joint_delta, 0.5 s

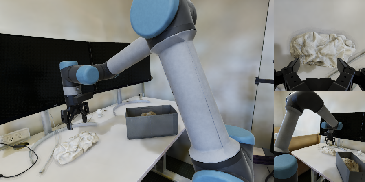R joints -188 -68 92 -115 -90 172, 632 43 131, 0 0 -100, 0 100 0, 80. Camera 54 494 441, 46 -86 -23, -89 -46 -5

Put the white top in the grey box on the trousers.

R502504500497500497501
